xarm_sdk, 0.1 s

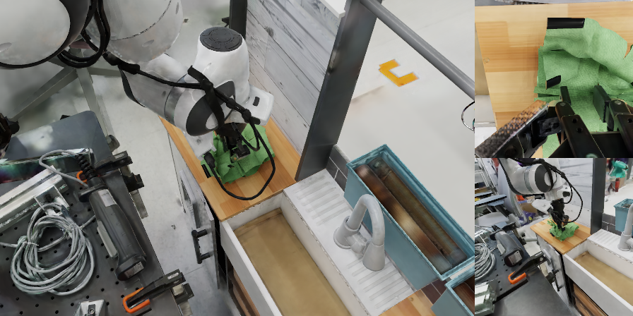R 566 142 165, 5 2 -100, -7 100 1, 30. Camera 347 -367 985, 23 50 -84, 91 -42 0
arm.set_servo_cartesian([566.2, 141.8, 165.4, 179.1, 2.7, -176.1])
arm.set_gripper_position(291)

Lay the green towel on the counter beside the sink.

arm.set_servo_cartesian([561.5, 143.3, 186.3, 180.0, 2.1, -175.6])
arm.set_gripper_position(399)
